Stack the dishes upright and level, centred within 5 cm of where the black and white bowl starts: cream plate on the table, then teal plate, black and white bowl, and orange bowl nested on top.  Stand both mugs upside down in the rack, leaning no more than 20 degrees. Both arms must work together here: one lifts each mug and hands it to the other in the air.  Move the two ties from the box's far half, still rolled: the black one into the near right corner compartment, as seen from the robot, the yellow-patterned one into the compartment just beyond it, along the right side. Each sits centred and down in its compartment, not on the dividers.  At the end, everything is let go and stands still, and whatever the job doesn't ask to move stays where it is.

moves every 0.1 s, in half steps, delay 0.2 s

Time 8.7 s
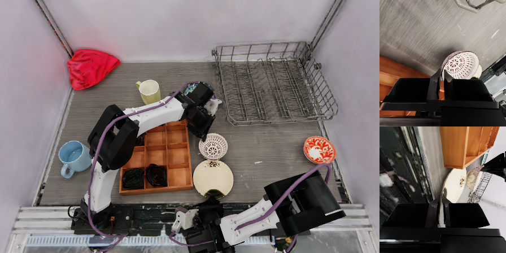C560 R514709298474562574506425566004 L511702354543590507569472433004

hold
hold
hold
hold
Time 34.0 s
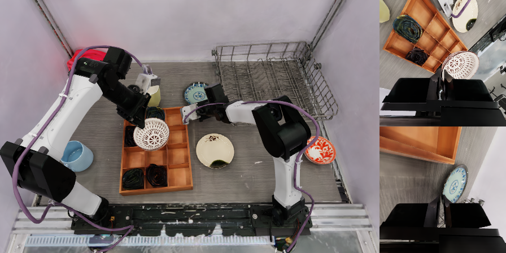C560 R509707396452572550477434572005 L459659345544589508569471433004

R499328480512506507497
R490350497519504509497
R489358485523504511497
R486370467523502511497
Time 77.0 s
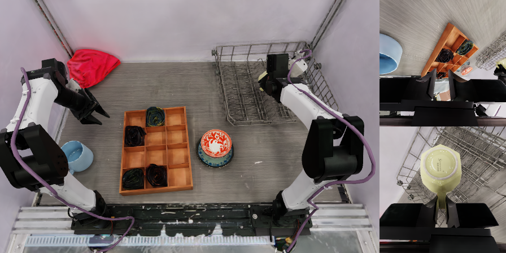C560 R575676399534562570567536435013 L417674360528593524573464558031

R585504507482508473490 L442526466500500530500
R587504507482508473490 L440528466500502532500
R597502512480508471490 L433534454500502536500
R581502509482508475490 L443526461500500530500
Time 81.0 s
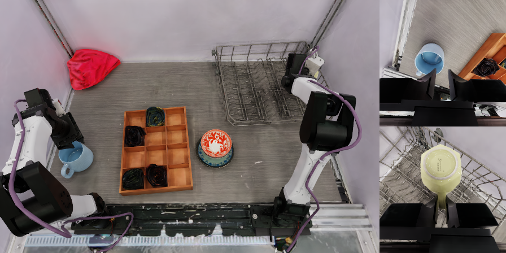C560 R612691407562559553566498425013 L393684342486594532586495551031

R496526500506500496490 L500534506500502502500
R498524502506500496490 L501532508
R501522508508500494490 L499532512
R505512516511502491490 L495524518506500504500
R505512520513502491490 L497526516506502506500
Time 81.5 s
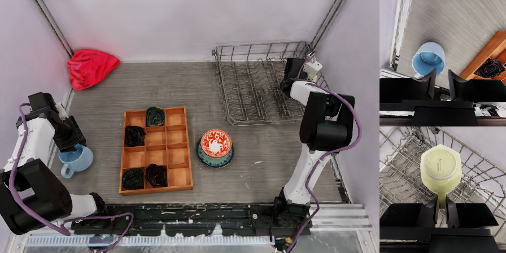C560 R611696405561560552566497425013 L394689341487595530586495552031

R503518514509502491490 L499526514506502504500
R501516514508500494490 L497514514504502504500
R499512514506500496490 L497510516504502504500
R499508514506500496490 L497510516504502504500
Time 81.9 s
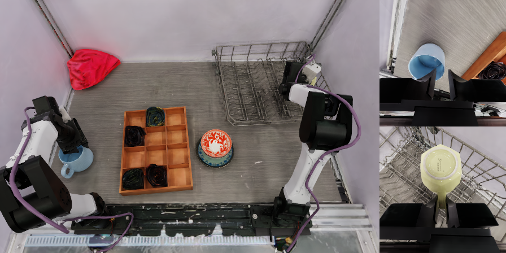C560 R612698405563557553565498424013 L394694342487594530586495552031

R499508514506500496490 L499514512
R499512512506500496490 L501518508
R499514512 L499514508
R497512510 L499508510
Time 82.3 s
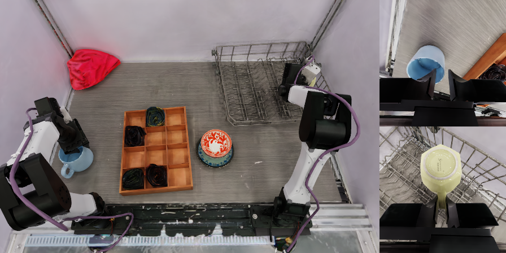C560 R612699405563556554565498424013 L394696342487594531586495551031

R497506512 L499502512
R497502510 L499500510
R497502510 L499500508
R497502510 L500500506
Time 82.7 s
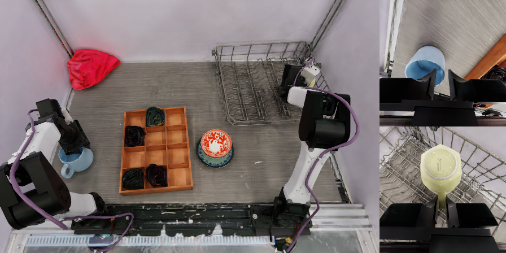C560 R612701405564555554565498424013 L394697343486594532586495551031

R497504508 L500500506
R496502506 L500500504
R496502504
hold
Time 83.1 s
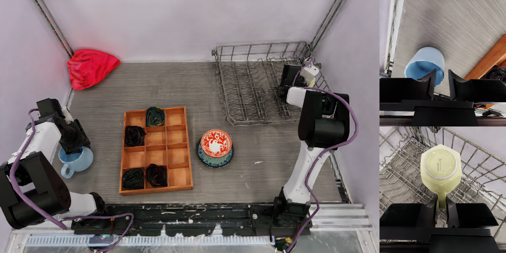C560 R612701406564554554565499424013 L394697343486594532586495551031

hold
hold
hold
R500502498498500500532 L500500500500500500470
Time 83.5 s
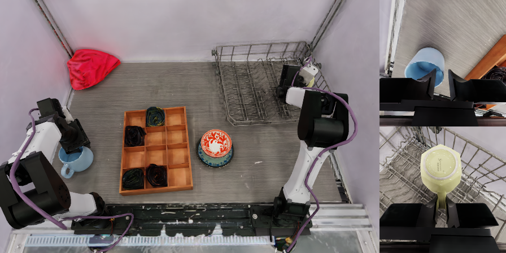C560 R612701407565553555565499424013 L393697344486593533586496551031

R500502498498500500532 L500500500500500500470
R500502498498500502529 L500500500500500500481
R496510492494498502500
R496512492492498504500
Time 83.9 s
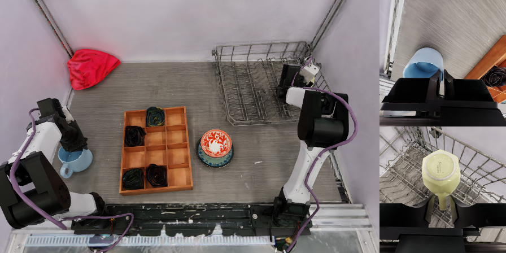C560 R613699408566551555564500424043 L394697344486593533586495551005

R496512492492498504500
R496512492492498504500
R496510494494498502500
R496506498
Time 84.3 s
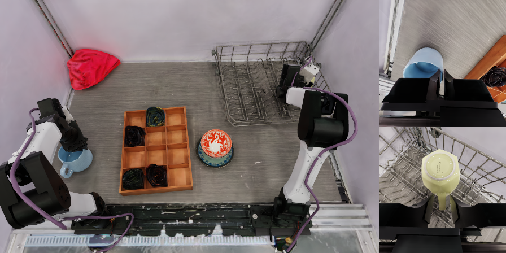C560 R613700407566552555564499423044 L394697344486593533586495551005

R490486497
R486466493
R486436495
R488402499
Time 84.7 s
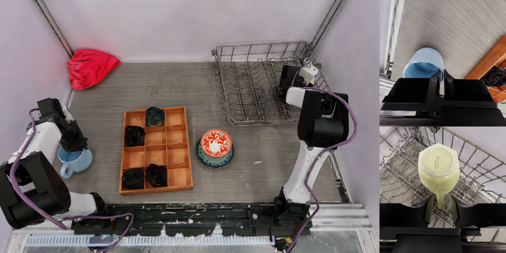C560 R612701406565554553565497424044 L394697344486593533586495551005

R492376502508500501500
R492366502510500501500 L500486498
R488376495506500502500 L500474498
R483394487 L500462498
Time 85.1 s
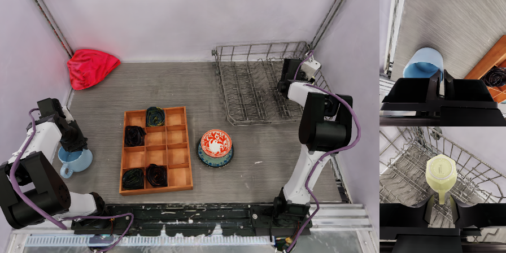C560 R611691406565554553565496424044 L394697344486593533586495551005

R462406476505494514500 L502438500500500498497
R444410469509490523500 L502414506502500496497
R424426463514486531500 L512404525505498490497
R412436463518484535500 L526410538509496481497
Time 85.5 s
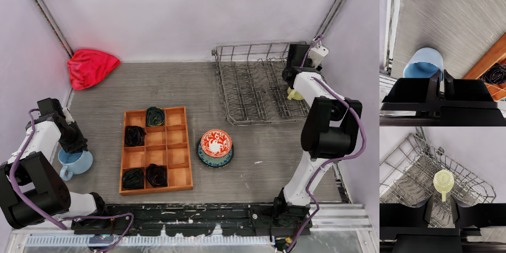C560 R609676405563555555566499425044 L395696341488595528586496551005

R408456466516484537500 L540426538506496474497
R403482460512484537500 L560442536502494464497
R403498456510484537500 L572446538499494458497
R403504456510484537500 L577442543501492458497
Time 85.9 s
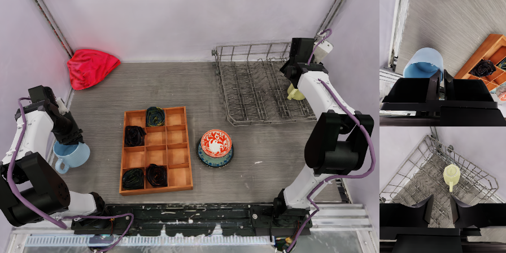C560 R597664401550557565571516431044 L396686345492595529585492552005

R401496458512484537500 L579436547503492456497
R403486462514484539500 L579434547505490454497
R406486464516486539500 L581436543503490454497
R403488462514484539500 L585436541503490452497
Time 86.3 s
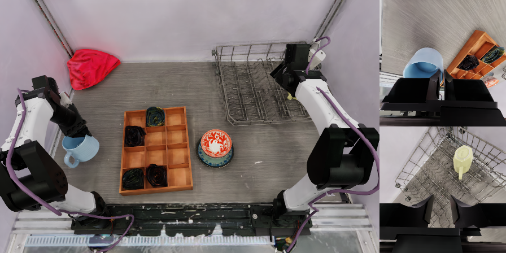C560 R584664395535561571572530438044 L404682350506596526582481554005

R403488462514484539500 L589434541501490450497
R404486466516484537500 L589432543501490448497
R402482468518486539500 L589430543501490446497
R402480470520486539500 L591428542501490446497
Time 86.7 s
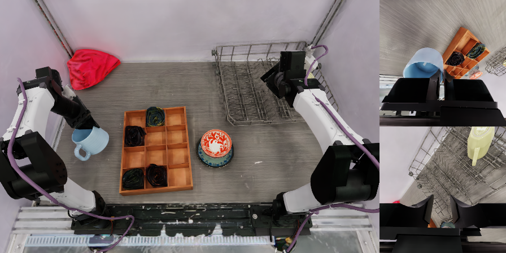C560 R570663389519562576571545445044 L412677356521595525576469557005

R404476474520486539500 L593426538499490446497
R406474474520486539500 L597422538498490444497
R406472474520486539500 L597418538498490442497
R406474474520486539500 L597418538498488440497
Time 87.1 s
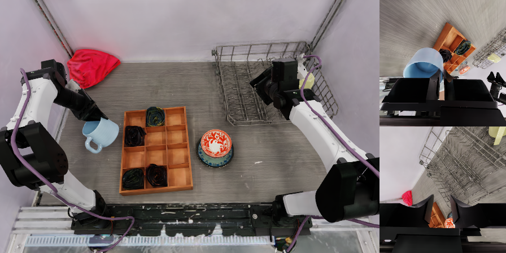C560 R556661384504559580566559454044 L420673362535591524569458559005

R406474472521486541500 L597414538498488440497
R406472472523486541500 L597412538498490438497
R408470474521486541500 L597408538498490438497
R408466474523486541500 L597406540498490436497
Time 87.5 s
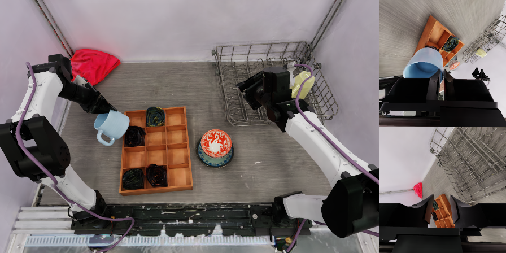C560 R542659378488554584559572462044 L429669368548584524559449563005

R408462474523488541500 L597402540498490434497
R410464472523488541500 L595400542498492434497
R410462472523488543500 L595394544500492432497
R412460473523488543500 L593390544500492432497
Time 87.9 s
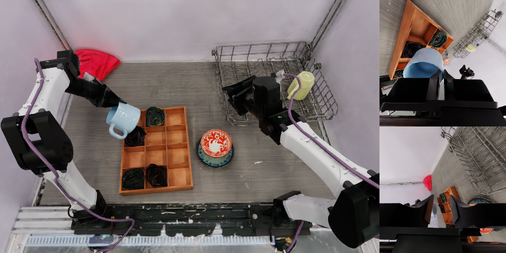C560 R528658373474545585549582471044 L438666373560576523547442566005

R416460475523490543500 L591388540500492432497
R416456473523490543500 L591384540500494430497
R418458475523492543500 L591382540499496428497
R420462477521492541500 L589386539499498428497
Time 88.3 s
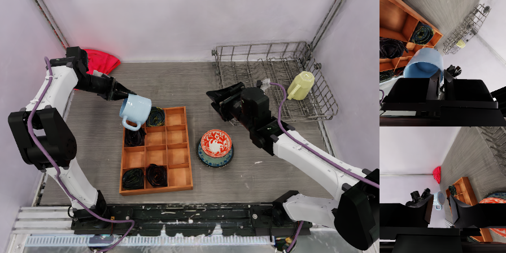C560 R514655367459534585536591481044 L447661379571566526534436569005

R425470479518494539500 L584390531498500430497
R435474482518496537500 L573398521496502434497
R447472485516496533500 L563398514498504438497
R461472490516498529500 L555398509500508444497
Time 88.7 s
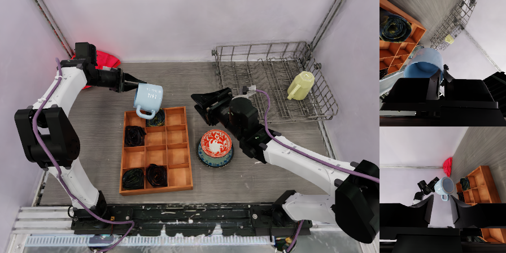C560 R500652362449521583522597489044 L457656386580552531517432571005

R471472492514500525500 L546400503503510450497
R484480495511502519500 L538402492505514458497
R486488493509500515500 L533408486505516460497
R488494495507500514500 L531414480504518464497
